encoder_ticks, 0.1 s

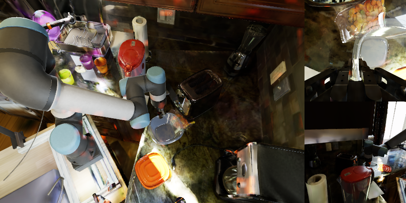R joints -200 -84 129 -137 -102 -11, 437 -71 91, -2 -20 -98, -16 -97 20, 13. Camera 195 -385 962, 25 41 -88, 85 -53 0
-230,1090,3510,488,891,1921,13

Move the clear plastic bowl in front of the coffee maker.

-230,1083,3505,503,892,1921,0
